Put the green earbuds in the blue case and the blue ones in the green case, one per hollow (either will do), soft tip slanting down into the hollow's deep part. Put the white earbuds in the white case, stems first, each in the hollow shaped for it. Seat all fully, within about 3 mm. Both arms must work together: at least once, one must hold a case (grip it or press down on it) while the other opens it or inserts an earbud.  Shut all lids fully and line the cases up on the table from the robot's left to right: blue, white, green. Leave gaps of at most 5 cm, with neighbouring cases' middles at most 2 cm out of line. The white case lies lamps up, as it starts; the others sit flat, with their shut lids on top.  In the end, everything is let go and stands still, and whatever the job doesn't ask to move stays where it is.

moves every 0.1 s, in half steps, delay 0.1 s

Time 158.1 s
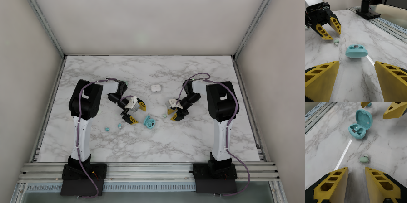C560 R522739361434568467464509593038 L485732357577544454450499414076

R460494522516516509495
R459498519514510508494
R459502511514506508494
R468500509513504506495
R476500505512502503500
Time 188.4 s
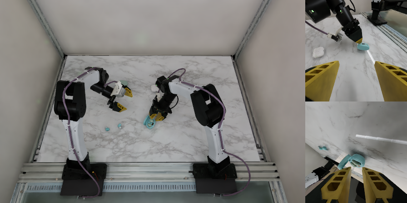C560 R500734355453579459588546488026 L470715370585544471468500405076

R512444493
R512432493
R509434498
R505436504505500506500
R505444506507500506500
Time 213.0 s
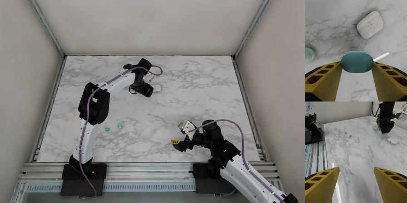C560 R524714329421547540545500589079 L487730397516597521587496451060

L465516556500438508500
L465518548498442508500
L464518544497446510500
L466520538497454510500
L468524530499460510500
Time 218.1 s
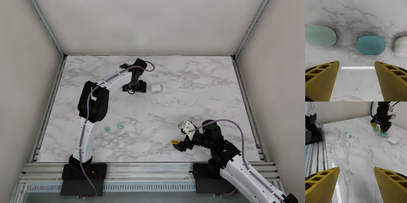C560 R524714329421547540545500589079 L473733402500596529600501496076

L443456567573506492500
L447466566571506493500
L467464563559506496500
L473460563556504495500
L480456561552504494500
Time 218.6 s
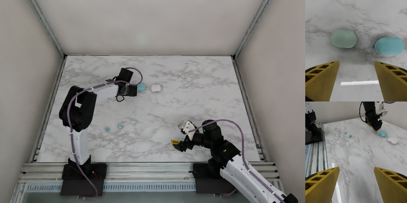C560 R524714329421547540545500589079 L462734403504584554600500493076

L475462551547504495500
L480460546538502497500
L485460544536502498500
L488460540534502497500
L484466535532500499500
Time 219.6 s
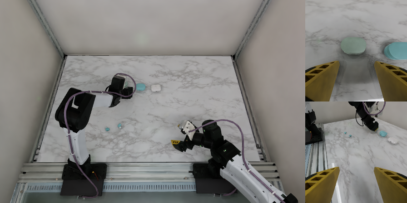C560 R524714329421547540545500589079 L456737406508570571599500490076

L494464529519500499500
L494468527517500499500
L493470523515500500500
L493472523515498500500
L494474519513498500500
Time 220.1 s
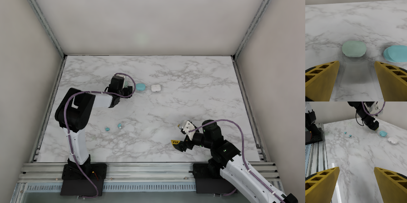C560 R524714329421547540545500589079 L456735408508567574599500489076

L496480513511500499500
L497486510506498500500
L497492503
L498496499
hold
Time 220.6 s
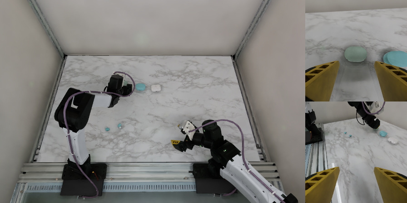C560 R524714329421547540545500589079 L455733410508563577599500490076

hold
hold
L501504498
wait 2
L501504498
L501504498
L501502498
L501514511
L498526522
L500532529498502499500
L500538537
L503538538500504500495
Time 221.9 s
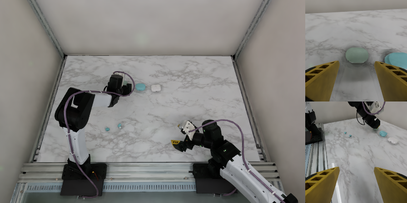C560 R524714329421547540545500589079 L454733411507563577600500491076

L508532536500504500495
L513528535500506500494
L513526535501506498494
L511522528501506498494
L507522519
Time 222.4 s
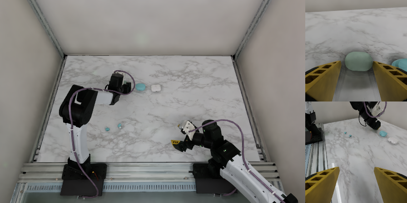C560 R524714329421547540545500589079 L454736416506563578600501492067

L508520515
L508520515
L509520513
L509522513
L507518510498504499495
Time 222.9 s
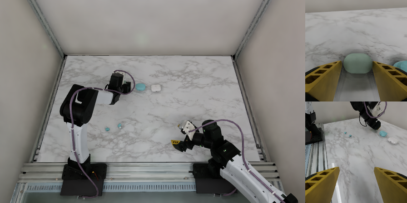C560 R524714329421547540545500589079 L454737417506562578600501491065

L507510506498502499495
L505500506500502500494
L501498502500500500494
L501502498500500500494
L499502498500500500495
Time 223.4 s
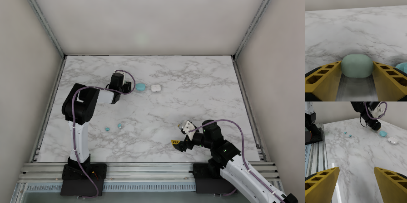C560 R524714329421547540545500589079 L455739418508563577599501490060

L499502498500500500495
L499494498500500500507
L499486496
L499468496
L499452496
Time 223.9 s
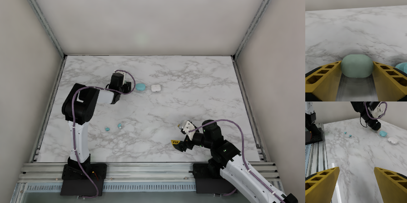C560 R524714329421547540545500589079 L455739418508563577599501490060

L497452495
L499452498
L500454500
L500458500
L500456500
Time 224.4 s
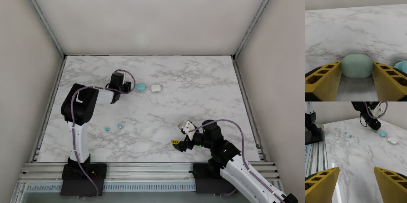C560 R524714329421547540545500589079 L455738417507564576599501489060

L499456502
L501460502
L501472502
L500492500
L499506498
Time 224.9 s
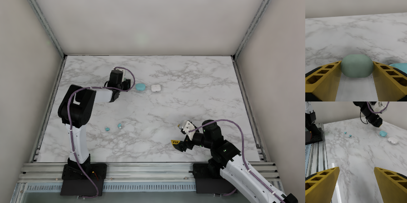C560 R524714329421547540545500589079 L455732418508562578599500489060

L499508498
L498506499
L500504500
L500504500
L500504500
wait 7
L508504488500508500500
L516504473500518500500
L530504455500532500500
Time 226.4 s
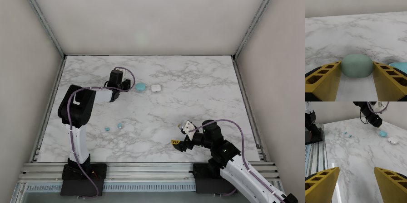C560 R524714329421547540545500589079 L455732417509563577599501488060

L539500436500544500500
L549486431502550499500
L554474435507556496500
L559472434510558495500
L558480429507558496500
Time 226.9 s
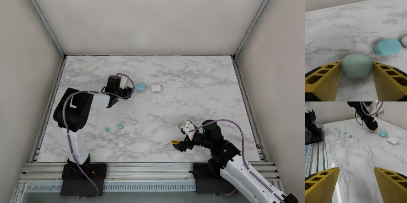C560 R524714329421547540545500589079 L459735407524566571595500468060

L559484426506560495500
L558484423506560495500
L558486421506560495500
L559488417504560495500
L561492412503562497500
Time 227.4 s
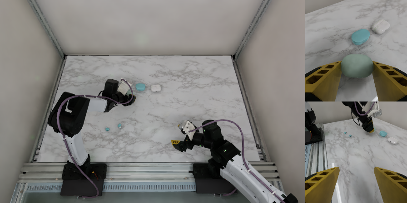C560 R524714329421547540545500589079 L468733395548564560578500437060

L561496405501562496500
L561500397499564498500
L558504394496564499500
L556506393494564498500
L553506390494564500500
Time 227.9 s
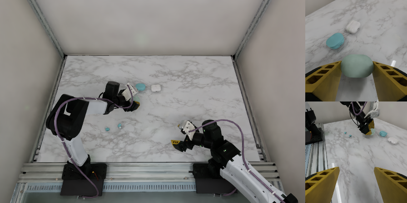C560 R524714329421547540545500589079 L477731385565562545556502417060

L551506388492564500500
L551502390492562498500
L552496394495562496500
L552490399495562496500
L551486402495562494500
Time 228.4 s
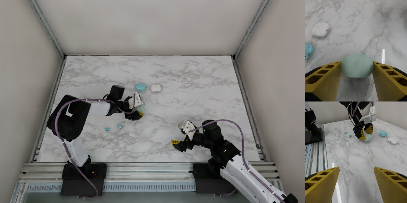C560 R524714329421547540545500589079 L485734370574564520525501403060

L547490403493560496500
L540498405490556497500
L533504408488550499500
L525514414485544500500
L519522420483538501500
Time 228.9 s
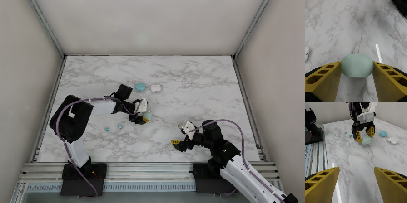C560 R524714329421547540545500589079 L495729358578562497491506401060

L511534432482530503500
L508538444483522501500
L503542453483516501500
L502544457484512499500
L503542461484510499500
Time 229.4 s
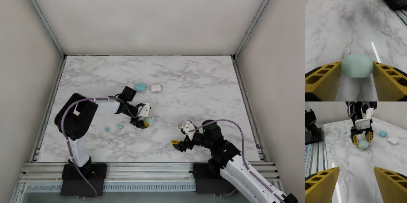C560 R524714329421547540545500589079 L497733353576563487480505402060

L502540463486510498500
L502532463486508498500
L501524461486508498500
L501520461486508498500
L500520458484508497500
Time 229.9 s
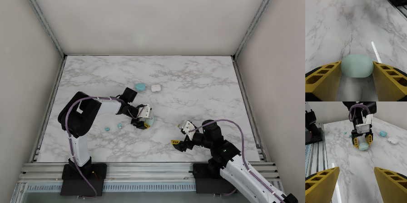C560 R524714329421547540545500589079 L497737354576564487479505402060

L498520458484508499517
L498522458484508499517
L497520462485506500510
L496516472489504501500
L496506486494502500500
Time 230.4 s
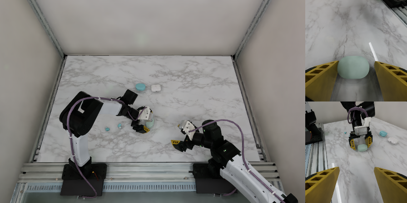C560 R524714329421547540545500589079 L497739350576562481476500403076

L499500496
L489482501
L482466505
L475448507
L471430513
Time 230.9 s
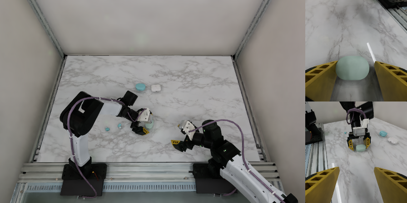C560 R524714329421547540545500589079 L496739347575562478474497403076

L479430521507498498500
L489442522507498498500
L496462515
L496470513
L497470516507498498500
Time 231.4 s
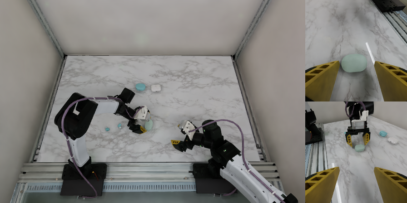C560 R524714329421547540545500589079 L494734347575562477474496404076

L499468518507498498500
L499470518507498496500
L500478515507498498500
L498490506
hold
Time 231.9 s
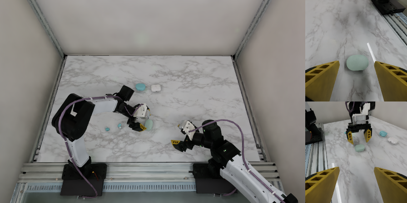C560 R524714329421547540545500589079 L494730349576562479474499403076

hold
hold
hold
R485514514501494502495 L491508504498498493500
R471530529501488504495 L480514505498494487500
R456544545502480507494 L472520504495494480500
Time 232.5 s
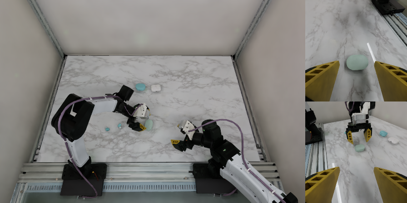C560 R523715330421548538544501590076 L493730350577561480475499403076

R448544551509474511494 L470526497494494477500
R445518555520472516494 L480522496496496478500
R440496555529472521494 L485522496496498478500
R442482556533474524494 L490524493495500482500
R444474557533476524494 L490526491494500484500
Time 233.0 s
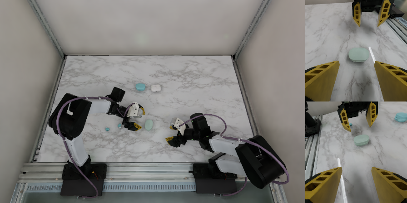C560 R517732336419554523534511593066 L487731352584552484481500402076

R457470546530482519494 L493526488495500488500
R464472537527484516494 L494526486495502490500
R471480529521484514494 L493526488494502492500
R474492524514486510494 L493526488493502494500
R480496519510488507494 L493526488493500496500
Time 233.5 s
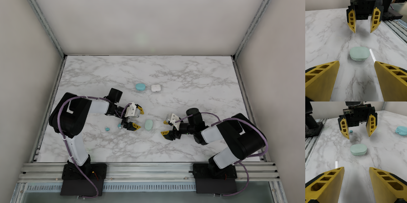C560 R510732343414546521526505596056 L486732352587547484481502402076

R481494515510488507494 L494526486493500496500
R483498514508490507494 L494526484491500495500
R484502512508490507494 L496526484490500497500
R484502512507490506494 L496526484490502497500
R487496509507492504494 L496528484490502497500
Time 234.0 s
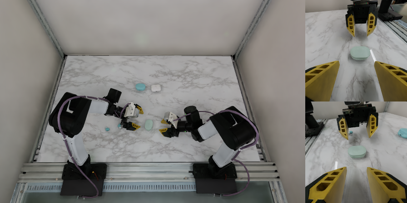C560 R508733346412544518522504597046 L485731353587546485482503402076

R491492508507494504494 L496524484492500500500
R495494503507494504494 L498512491
R496494501505494504494
R496494501505496504494 L503496503
R496496501503496503494
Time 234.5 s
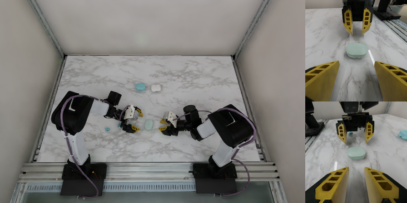C560 R507733347411543517520503598036 L485735350588545483481499402076

R496498501503496503494
R498498501502498501494
R499498502502498501494
R500498500502500501494
R500500500500500500494
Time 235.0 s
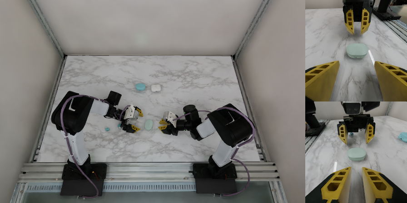C560 R506733347410541516518501598024 L485735351588545483482499402076

R501500498500500500494
R501502498498500499494
R501502498498500499494
R501502498498500499494
R501502498498500499495
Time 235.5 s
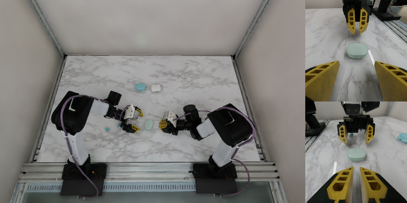C560 R506733347410541516518501598014 L485735351588545483482498402076

R501502498500500500495
R501502498498500499495
R501502498498500499495
hold
hold
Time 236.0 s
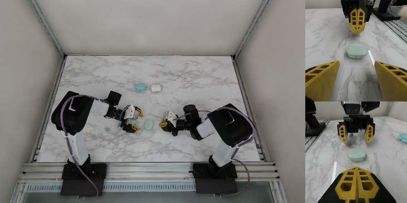C560 R506733347410541516518501598000 L485735351588545483482498402076

hold
R489514501 L513510498
R478524504500498500500 L524520495
R476524505 L526524495
R470512510 L526532489499500502495
R469500514508502502500 L522536490499498504495
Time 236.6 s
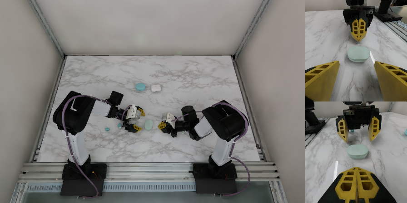C560 R505737346411543514517503599000 L488735351588544483481500402075

R472500517506502502500 L517532490499498504494
R477500514 L515530492499498504494
R480500513 L514528494499498504494
R482500511 L510528493499498504495
R485502508 L507526492
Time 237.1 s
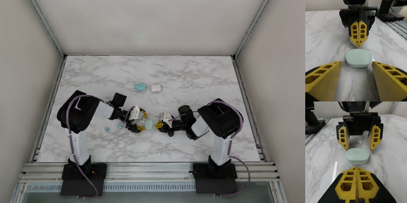C560 R501738347410541513515501599000 L492737350589543483481500402065

R491502510502506501500 L502524492500498506500
R491500508 L500524494500498506500
R492500506 L498524491500498506500
R494500507 L498524491498498506500
R494500505 L498520491
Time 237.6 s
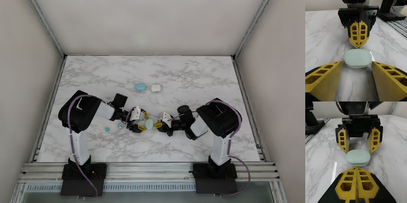C560 R500738348410541514516501599000 L492738350589543484482500402063

R497502503 L499512498
R497500503 L500504500
L498504499499500502495
L499504498499500502495
L499504498499500502494
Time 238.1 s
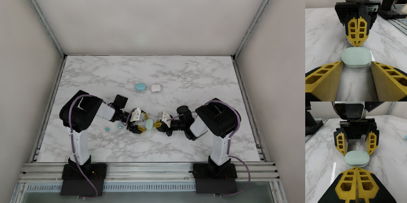C560 R500738349410541516517501598000 L492740350588544484482500402061

L499504498499500502494
L499504498499500502494
L499504498499500502495
L499504498499500502495
R496500499 L499504498499500502507
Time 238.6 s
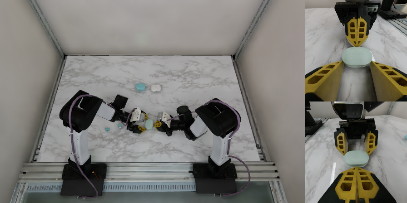C560 R500738349410541516518500598000 L493740350588544484482500402057

R492500500 L499504498
R489500501 L499504498
R485500502 L499504498
R485498502 L499504498
R487496502 L499504498
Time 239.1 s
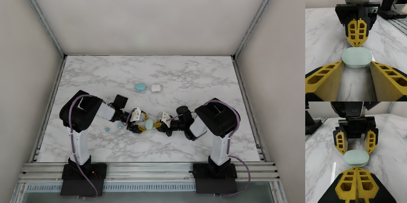C560 R500738349411542516519501598000 L493740350588544484482500402057

R487490502 L499504498
R487488502 L499504498
R487488502
R487488502
R489488503
R489488503
R489488503
R489488503
R489488503
R489488503
R489488503
R489488503
R491488502
R491484502
R491480502
R491476502
R491470502
R491466502
R491462502503496503500
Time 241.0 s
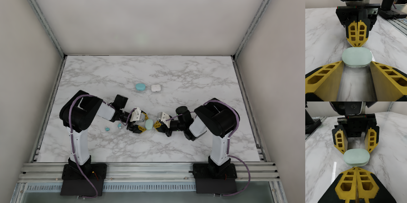C560 R500739349411543516519502598000 L493740350588544484482500402057

R491462502505496506500
R491464504507496506500
R491466504507496506500
R491468504507496506500
R491468504508496507500
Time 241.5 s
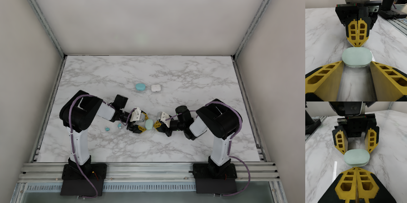C560 R500739348412545516519504598000 L493740350588544484482500402057

R491468504508496507500
R491468504508496509500
R491472504508496509500
R491480504507496506500
hold
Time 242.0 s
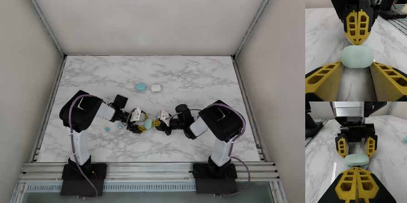C560 R498735349411542516518501598000 L493740350588544484482500402057

R511516497495502496500
R514520496493502494500
R514520496495502494500
R512518495495502494500
R510518493495502494500
R510518493495502494500
R510518495495502496500
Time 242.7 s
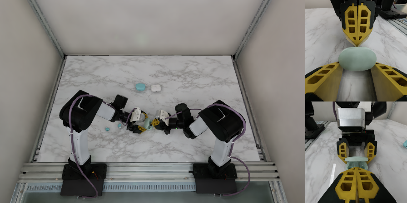C560 R497732349409539515516499599000 L493740350588544484482500402057

R507514498
R506512500
R504510501
R504510501
R502506501
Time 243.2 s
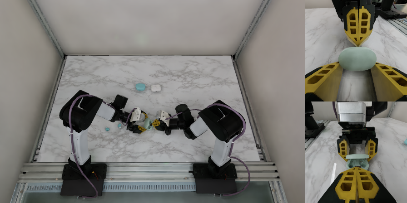C560 R498734348410540515517500599000 L493740350588544484482500402057

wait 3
R498498499
R496496501
R496492501
R494490500
R491486504
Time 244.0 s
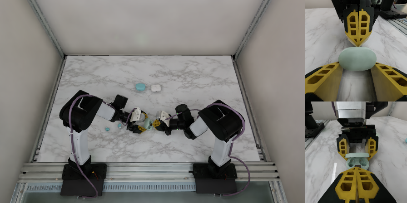C560 R498735348410541515517501599000 L493740350588544484482500402057

R488482507
R483478508
R480474511
R476470512 L498502499499500502520
R472468511 L498502499499500502520
